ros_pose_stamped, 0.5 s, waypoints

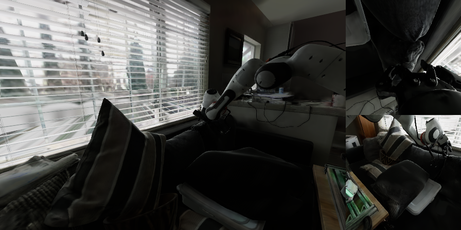R 812 -305 533, 45 -43 -79, 89 12 44, 63. Camera 218 712 858, 66 -72 -22, -74 -67 -2
pose: {position: {x: 0.8120, y: -0.3051, z: 0.5329}, orientation: {x: 0.662, y: 0.675, z: 0.004, w: 0.326}}
gripper: {position: 0.0628}

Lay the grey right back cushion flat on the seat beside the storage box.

pose: {position: {x: 0.8484, y: -0.3343, z: 0.4817}, orientation: {x: 0.664, y: 0.676, z: 0.001, w: 0.319}}
gripper: {position: 0.0627}
